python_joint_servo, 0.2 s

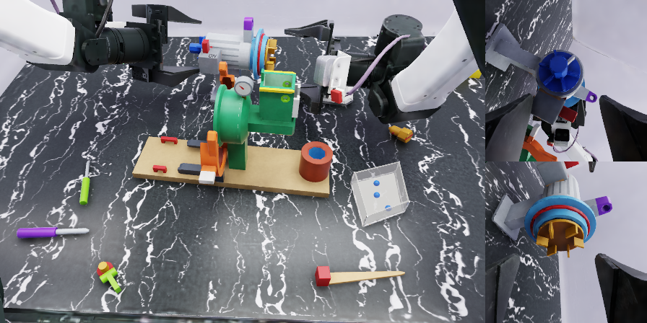R joints 12 136 72 68 -69 -66, 495 -50 106, 14 99 1, 34 -6 94, 90. L joints -7 115 66 21 30 -90, 497 131 128, 71 -59 -38, 44 -4 89, 79. Camera -104 -8 483, 67 5 -74, 6 -100 -2
right.servo_j([0.211, 2.374, 1.248, 1.186, -1.211, -1.145])
right.gripper.move(0.090)
left.servo_j([-0.116, 2.004, 1.156, 0.368, 0.523, -1.569])
left.gripper.move(0.079)

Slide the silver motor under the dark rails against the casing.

left.servo_j([-0.112, 2.033, 1.147, 0.420, 0.538, -1.549])
left.gripper.move(0.080)
